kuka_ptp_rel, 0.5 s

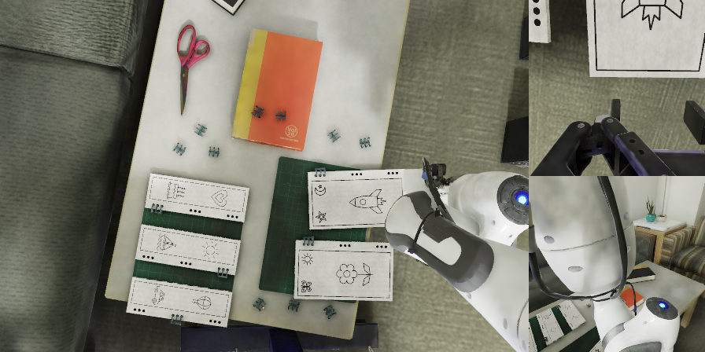R joints -29 80 0 -88 -1 169 59, 498 -279 41, -1 0 -100, 100 2 -1, 62. Camera 506 109 965, 5 -5 -100, 0 -100 5

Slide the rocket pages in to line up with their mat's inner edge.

PTP_REL {A1 0.77, A2 4.83, A3 -0.04, A4 5.01, A5 0.11, A6 -0.25, A7 0.62}
GRIP(72.1)
